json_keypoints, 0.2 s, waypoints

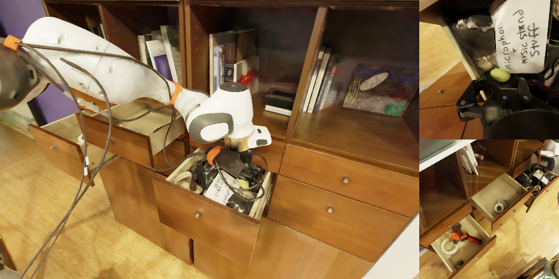R 603 -430 -169, 16 -13 -98, 23 97 -9, 64. Camera 101 -595 320, 72 44 -53, 53 -85 2
{"arm": {"points": [583.2, -414.3, -51.7, 592.8, -470.2, -165.4, 612.3, -389.0, -172.8]}}

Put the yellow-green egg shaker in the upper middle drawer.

{"arm": {"points": [582.6, -413.9, -52.3, 592.1, -467.6, -166.5, 610.7, -390.0, -173.4]}}
